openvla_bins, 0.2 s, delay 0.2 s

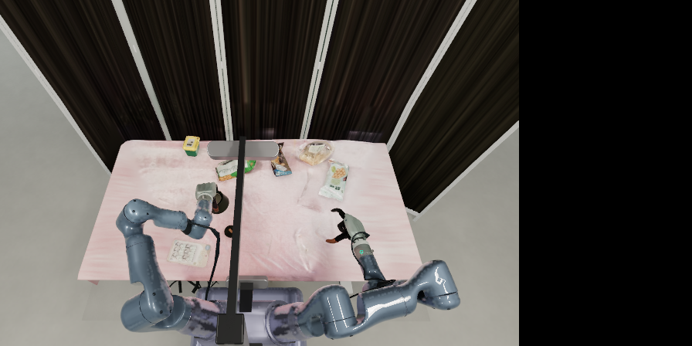R 274 203 1145, -84 -3 54, 24 -92 32, 106, tips -36 52 142, -43 149 139, -42 70 87, -53 73 70, -68 73 59. L -185 117 1263, 25 53 81, -8 -82 57, 84, tips -3 70 137, 9 140 143, 20 71 92, 35 74 76, 51 71 68. Camera 1247, 2 -55 -83

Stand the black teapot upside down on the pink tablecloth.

110 116 126 122 112 129 255 128 128 128 128 128 128 128 128 128 128 128 128 128 128 128 141 126 117 130 152 113 97 128 128 128 128 128 128 128 128 128 128 128 128 128 128 128
